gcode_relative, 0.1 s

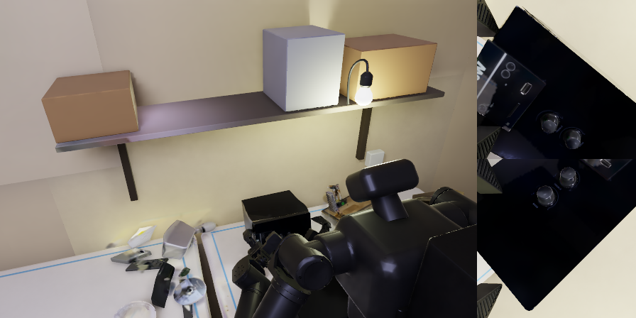R 465 -21 102, 93 11 -34, 32 -67 67, 108. L 482 172 95, 89 -30 -35, -47 -59 -66, 108. Camera -503 522 1060, 84 -23 -48, -29 -96 -4

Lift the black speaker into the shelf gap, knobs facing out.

T2 G91 G1 X0.0 Y-0.1 Z-0.7
